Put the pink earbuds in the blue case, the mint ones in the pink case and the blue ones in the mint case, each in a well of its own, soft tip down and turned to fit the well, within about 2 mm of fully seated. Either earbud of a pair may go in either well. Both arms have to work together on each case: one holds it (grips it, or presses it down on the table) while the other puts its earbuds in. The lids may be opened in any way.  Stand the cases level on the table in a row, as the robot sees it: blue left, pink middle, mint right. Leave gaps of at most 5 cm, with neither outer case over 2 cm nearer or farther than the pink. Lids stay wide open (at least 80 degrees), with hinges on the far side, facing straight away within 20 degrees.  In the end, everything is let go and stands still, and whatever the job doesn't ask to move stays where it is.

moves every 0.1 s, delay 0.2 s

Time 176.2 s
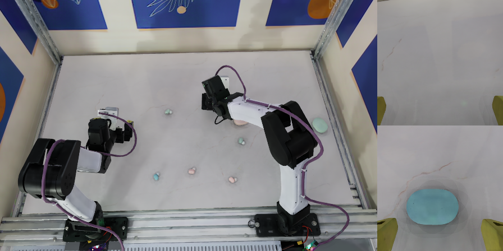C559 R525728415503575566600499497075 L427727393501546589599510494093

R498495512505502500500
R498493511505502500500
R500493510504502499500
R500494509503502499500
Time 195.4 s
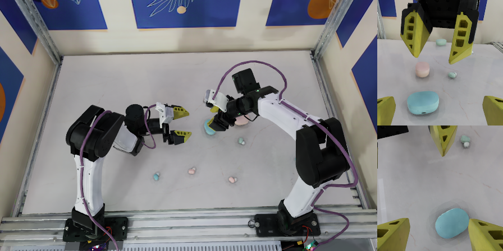C559 R515710384434573515521499598052 L500713379600503508508496400076

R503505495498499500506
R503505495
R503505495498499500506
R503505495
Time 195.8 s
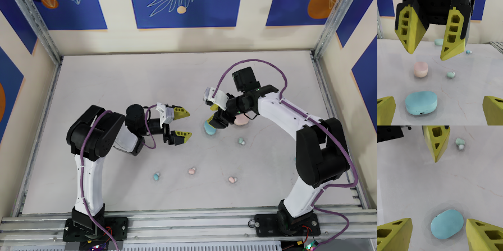C559 R515710386434573518524498597047 L500713379600503508508496400076

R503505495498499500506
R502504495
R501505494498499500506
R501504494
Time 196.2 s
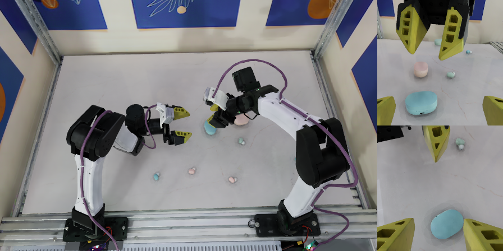C559 R515710386434573518524498597043 L500713379600503508508496400076

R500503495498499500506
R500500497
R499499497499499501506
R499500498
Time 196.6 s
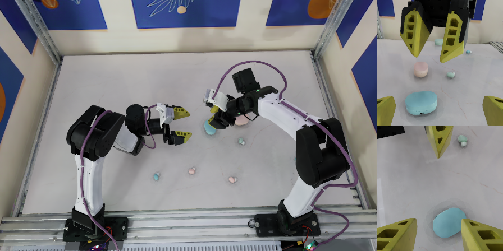C559 R515711385435574517524499597039 L500713379600503508508496400076

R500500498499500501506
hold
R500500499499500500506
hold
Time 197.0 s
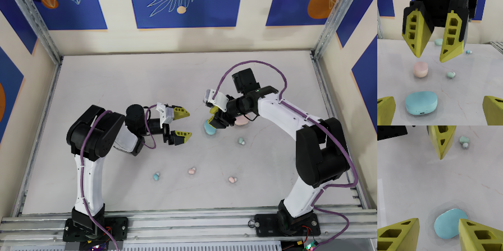C559 R515711384434573516523500597034 L500713379600503508508496400076

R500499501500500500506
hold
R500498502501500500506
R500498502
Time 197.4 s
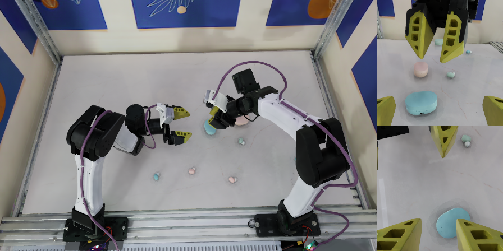C559 R515712384434574515523501597030 L500713379600503508508496400076

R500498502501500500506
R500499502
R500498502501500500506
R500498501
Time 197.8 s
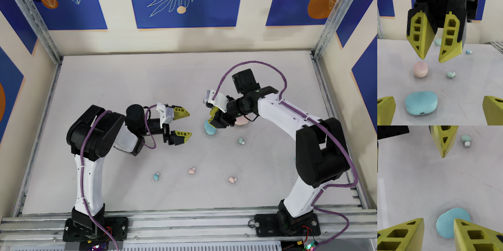C559 R515712384434574515523501597026 L500713379600503508508496400076

R500498501501500500506
R500499501
R500499501501500500506
R500498501
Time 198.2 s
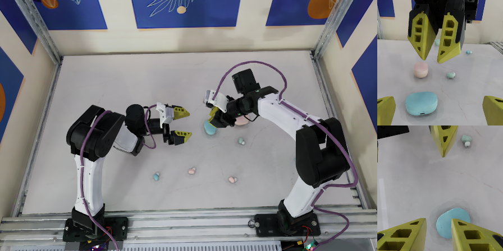C559 R515712384434574515523500597021 L500713379600503508508496400076

R500499501500500500506
R500499501
R500499501500501500506
hold
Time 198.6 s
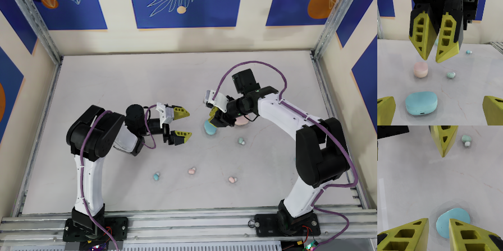C559 R515712384434574515523500597017 L499713379600503508508496400076

R500499501500500500506
hold
R500499501500500500506
hold
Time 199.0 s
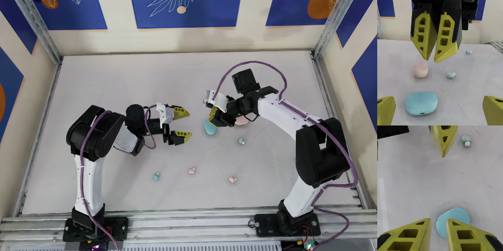C559 R515712384434574515523500597013 L499713379600503508508496400076

R500499501500500500506
hold
R500500500500500500506
hold
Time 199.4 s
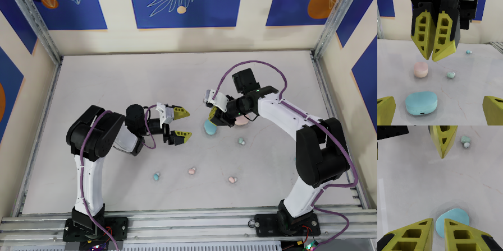C559 R515711384434573515523500597009 L499713379600503508508496400076

R500501500500500500506
hold
R500501500500500500506
hold
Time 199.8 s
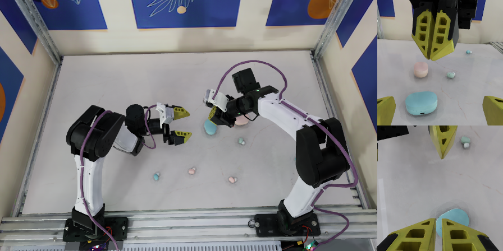C559 R515711384434573515523500597004 L499713379600503508508496400076

R500501500500500500506
hold
R500501500500500500506
hold
